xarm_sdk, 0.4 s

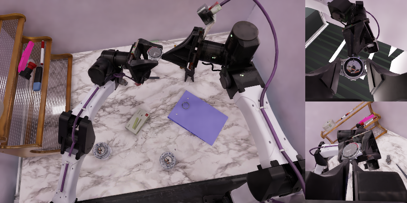R 429 -80 397, 33 94 0, 83 -29 -48, 5. L 435 -49 379, -30 -93 19, 95 -31 -4, 50. Camera 74 -24 891, 39 -1 -92, -6 -100 -1
right.set_servo_cartesian([428.7, -79.8, 396.9, -90.1, -61.2, -19.5])
right.set_gripper_position(54)
left.set_servo_cartesian([435.0, -49.1, 378.7, -11.9, 78.8, -120.0])
left.set_gripper_position(493)

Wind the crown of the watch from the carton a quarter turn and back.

right.set_servo_cartesian([431.2, -81.6, 395.0, -90.2, -36.3, -18.7])
right.set_gripper_position(0)
left.set_gripper_position(78)
